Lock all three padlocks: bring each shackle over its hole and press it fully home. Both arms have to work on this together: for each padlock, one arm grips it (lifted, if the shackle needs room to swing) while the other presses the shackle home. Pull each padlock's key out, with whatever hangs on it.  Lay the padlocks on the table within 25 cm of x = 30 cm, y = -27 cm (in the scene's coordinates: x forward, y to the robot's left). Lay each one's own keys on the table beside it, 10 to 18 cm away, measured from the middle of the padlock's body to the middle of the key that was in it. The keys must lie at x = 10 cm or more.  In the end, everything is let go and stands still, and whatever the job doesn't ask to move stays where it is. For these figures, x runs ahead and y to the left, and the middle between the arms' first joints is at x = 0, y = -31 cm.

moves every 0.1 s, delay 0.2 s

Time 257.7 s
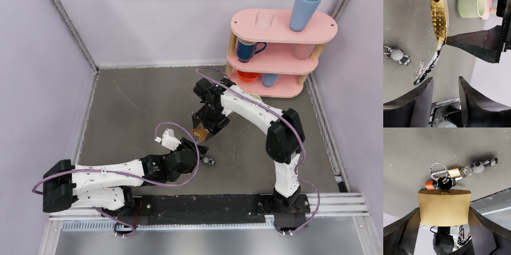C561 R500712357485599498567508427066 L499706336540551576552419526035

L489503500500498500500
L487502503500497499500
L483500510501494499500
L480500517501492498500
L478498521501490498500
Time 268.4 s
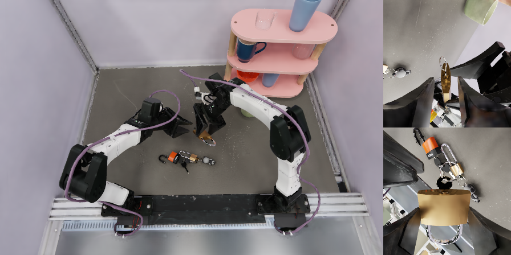C561 R500712356443581483574559533066 L486711365568561541540422549033

hold
hold
hold
L505504496500502500500
L509505493500504499500
L509506493500504499500
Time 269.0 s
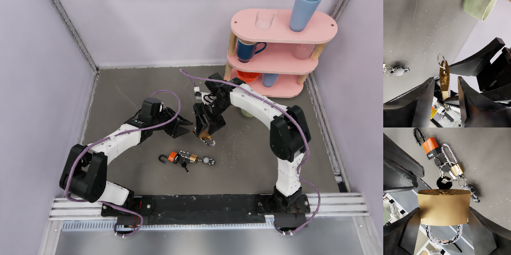C561 R500712356443580483574559533066 L487711365570560539539422548033

L509509496498503500500
L507512499497502501500
L507513501497502502500
L507510502497502501500
L508506504
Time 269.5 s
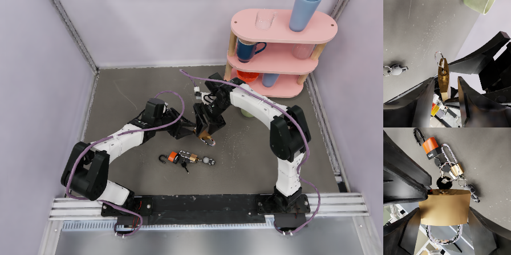C561 R500712356443580483574559533066 L491712363572559536541421546033

L508502505499501500500
L507500505
L505500505
L503500504
L502500504
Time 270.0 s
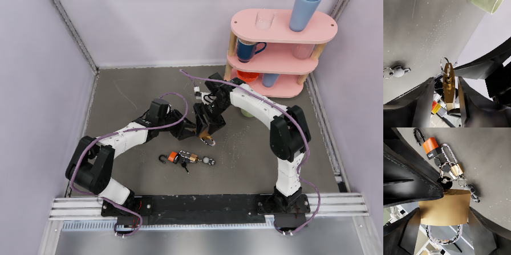C561 R500712356443580483574559533066 L493715363572561533543423547033

L502499504
L501499504
L501499504
L501500503
hold
